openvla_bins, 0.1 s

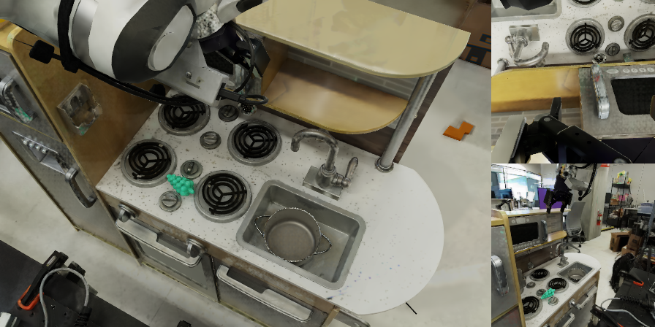R -28 -156 707, 17 19 97, -88 -42 24, 84. Camera 950, 0 -52 -86

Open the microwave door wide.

128 128 133 128 128 127 255
